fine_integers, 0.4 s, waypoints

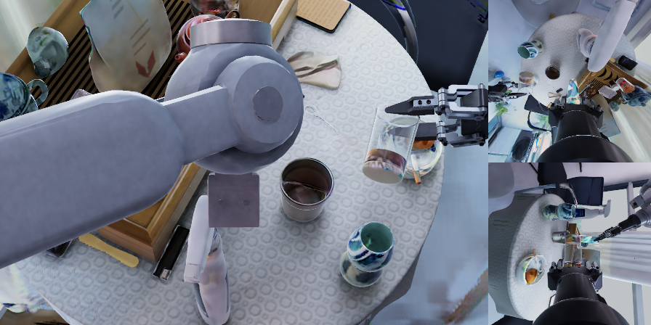R 420 -138 131, 42 86 -29, 8 28 96, 56. L 447 72 203, 47 -16 -87, 31 95 0, 41. Camera 73 198 841, 44 -16 -88, -34 -94 1
42004,-13843,13135,4663,22633,16563,5608,44744,7205,20320,4161,25883,-1156,4093

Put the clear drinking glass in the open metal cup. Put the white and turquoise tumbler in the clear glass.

41392,-10502,15954,-1207,21123,15559,1556,44729,7197,20310,4172,25884,-1164,0
